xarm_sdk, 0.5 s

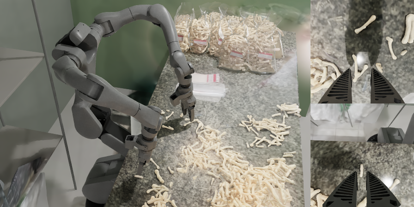R 382 -315 50, -17 -1 -99, -6 100 0, 26. L 527 147 41, 10 11 -99, -73 68 0, 58. Camera 775 -1494 1481, -20 75 -63, 97 26 0
right.set_servo_cartesian([382.2, -314.5, 49.7, -179.8, -9.8, -176.4])
right.set_gripper_position(186)
left.set_servo_cartesian([527.4, 147.0, 41.3, 179.9, 8.7, -133.0])
left.set_gripper_position(409)

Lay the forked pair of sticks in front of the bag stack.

right.set_servo_cartesian([382.4, -314.8, 49.6, -179.7, -9.7, -176.4])
right.set_gripper_position(198)
left.set_servo_cartesian([526.2, 144.7, 34.4, 180.1, 8.6, -132.5])
left.set_gripper_position(414)
